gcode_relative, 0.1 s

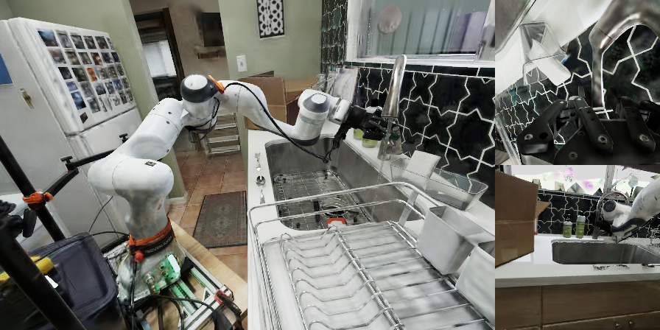R 709 -458 393, 21 -91 -35, 93 7 36, 39. Camera -122 -626 682, 60 67 -44, 70 -70 -13

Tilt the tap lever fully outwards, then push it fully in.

G91 G1 X0.0 Y-0.3 Z0.4 A0.0 B0.0 C0.0 S0.0
